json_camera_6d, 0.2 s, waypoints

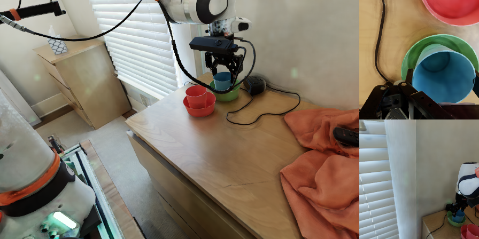R 167 -152 745, 17 77 61, -72 -33 62, 77. Camera 450, -17 -77 -62
{"arm": {"position": [0.167, -0.152, 0.745], "rotation": [-0.678, 0.543, -0.495, -0.715, -0.332, 0.615], "gripper": 0.077}}

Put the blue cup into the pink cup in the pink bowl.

{"arm": {"position": [0.162, -0.171, 0.729], "rotation": [-0.676, 0.547, -0.494, -0.717, -0.335, 0.611], "gripper": 0.037}}
